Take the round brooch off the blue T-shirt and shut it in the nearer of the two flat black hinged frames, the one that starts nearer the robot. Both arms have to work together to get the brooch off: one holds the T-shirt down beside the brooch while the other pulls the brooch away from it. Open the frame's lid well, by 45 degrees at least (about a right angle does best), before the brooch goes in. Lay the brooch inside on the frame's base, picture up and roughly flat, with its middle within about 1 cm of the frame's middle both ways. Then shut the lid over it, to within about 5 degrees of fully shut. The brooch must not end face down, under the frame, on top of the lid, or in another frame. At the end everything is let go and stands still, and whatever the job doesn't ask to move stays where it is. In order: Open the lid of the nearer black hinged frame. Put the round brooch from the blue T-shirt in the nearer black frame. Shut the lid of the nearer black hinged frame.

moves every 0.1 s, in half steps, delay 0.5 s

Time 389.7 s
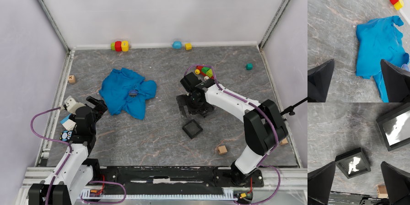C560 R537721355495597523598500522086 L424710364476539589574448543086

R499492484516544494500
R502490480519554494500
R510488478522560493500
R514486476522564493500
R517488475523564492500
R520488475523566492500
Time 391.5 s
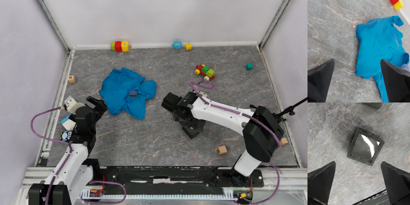C560 R532716344530587539585494448086 L424710364476539589574448543086

R526512501514520490500
R525510503511514491500
R526516501507508490500
R526520498505506489500
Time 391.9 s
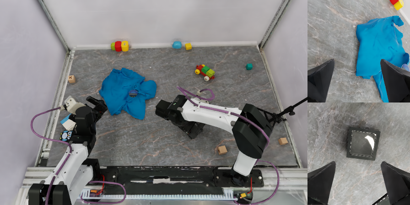C560 R532718341543583536568496427086 L424710364476539589574448543086

R526520498505506489500
R527516497505504489500
R526512498505504489500
R528510498504504488500
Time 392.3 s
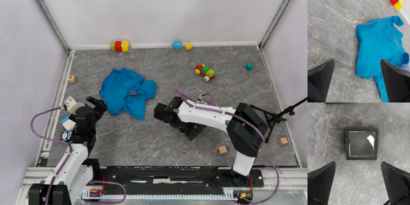C560 R532719341547581535560500420086 L424710364476539589574448543086

R527508499504504488500
R527508499504504488500
R526506498502502490500
R521504498503502492500
